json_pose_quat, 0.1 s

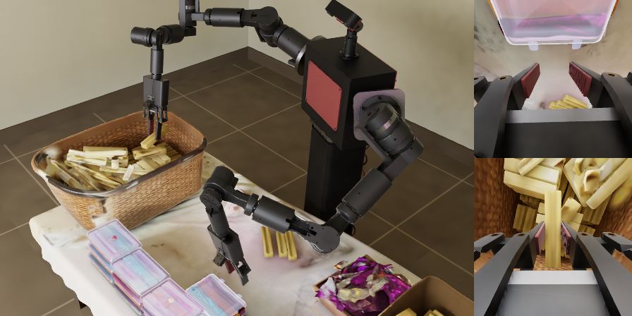R 557 -278 222, 15 17 -97, 59 -81 -5, 27. L 459 365 73, -24 -9 -97, 36 -93 0, 54. Camera 865 1472 1313, -28 -78 -56, -94 34 0
{"right": {"position": [0.557, -0.278, 0.222], "rotation": [0.057, -0.945, -0.306, -0.100], "gripper": 0.027}, "left": {"position": [0.459, 0.365, 0.073], "rotation": [0.024, 0.975, 0.180, -0.129], "gripper": 0.054}}

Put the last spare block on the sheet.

{"right": {"position": [0.508, -0.161, 0.264], "rotation": [0.080, -0.908, -0.397, -0.108], "gripper": 0.017}, "left": {"gripper": 0.056}}
